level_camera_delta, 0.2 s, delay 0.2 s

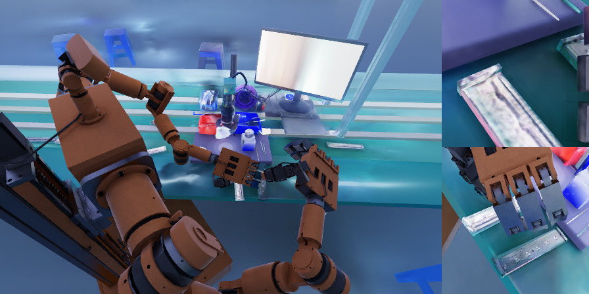R 180 581 435, -69 70 18, -71 -61 -35, 114, tips -129 -32 146, -226 -161 109, -204 -194 106, -176 -220 93. L 78 842 603, -7 82 57, 90 -19 39, 62, tips -133 57 131, -152 123 127, -131 154 128, -105 179 116. Camera 845, 0 72 69, 100 0 0

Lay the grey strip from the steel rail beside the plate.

R500500500t500500500i500500500m500500500r500500500 L500499501500500500498m502498500r502498500
